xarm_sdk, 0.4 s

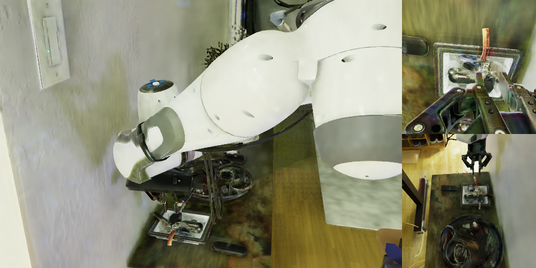R 623 -271 120, 0 -26 -97, 100 2 0, 24. Camera 405 508 622, 17 -92 -36, -98 -18 0
arm.set_servo_cartesian([622.8, -270.6, 120.4, -179.9, 15.1, 91.4])
arm.set_gripper_position(232)

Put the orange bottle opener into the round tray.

arm.set_servo_cartesian([624.4, -262.5, 72.9, -179.9, 14.9, 96.1])
arm.set_gripper_position(237)
